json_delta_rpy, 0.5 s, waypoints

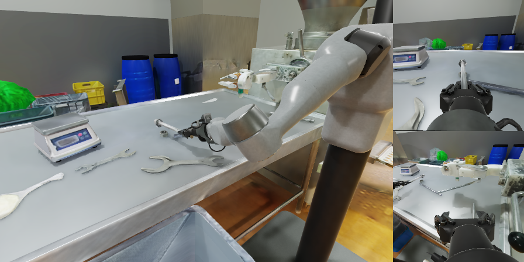R 294 -437 270, 74 34 -58, 41 -91 -1, 89. L 603 360 80, 94 7 -32, 7 -100 0, 20. Camera -189 867 506, 72 -56 -41, -61 -79 -1

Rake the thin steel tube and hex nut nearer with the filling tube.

{"left": {"position": {"x": 15.9, "y": 19.3, "z": -1.6}, "rotation": {"roll": 0.1, "pitch": 0.2, "yaw": -1.0}, "grip": 0.00}}
